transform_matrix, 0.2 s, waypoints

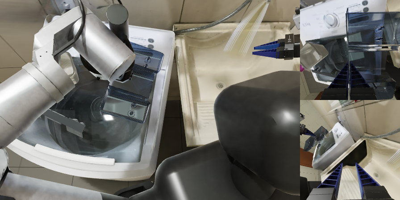R 346 -343 438, 56 68 -47, 57 -73 -38, 43. L 396 169 462, 38 -8 -92, -56 -82 -16, 7. Camera 65 175 988, 37 -15 -92, -34 -94 2
right matrix: 0.603 0.571 0.557 0.346 0.061 -0.729 0.682 -0.343 0.795 -0.377 -0.475 0.438; gripper: 0.043
left matrix: 0.742 -0.556 0.375 0.396 -0.572 -0.817 -0.078 0.169 0.350 -0.157 -0.924 0.462; gripper: 0.007

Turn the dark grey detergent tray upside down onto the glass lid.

right matrix: 0.673 0.633 0.383 0.349 -0.018 -0.503 0.864 -0.282 0.739 -0.589 -0.328 0.444; gripper: 0.042
left matrix: 0.803 -0.535 0.263 0.383 -0.451 -0.833 -0.320 0.138 0.391 0.138 -0.910 0.516; gripper: 0.000
